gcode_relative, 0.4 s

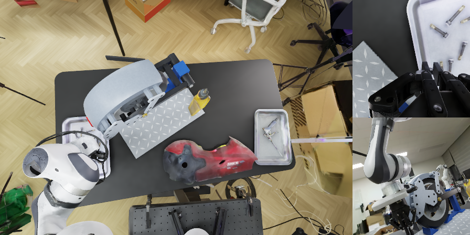R 465 388 108, 1 -12 -99, 24 96 -12, 13. Camera 461 135 904, 15 -15 -98, -13 -98 13

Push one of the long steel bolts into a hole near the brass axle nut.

G91 G1 X-17.8 Y-33.7 Z13.1 A-1.6 B-0.4 C16.1 S0.0
